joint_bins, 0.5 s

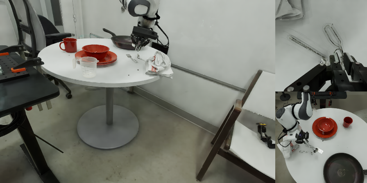R joints -30 67 21 -62 1 130 -61, 762 -165 90, 15 30 -94, -63 76 15, 15. Camera 19 -754 353, 69 50 -53, 64 -76 11

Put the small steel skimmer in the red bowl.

128 127 128 127 128 128 128 1
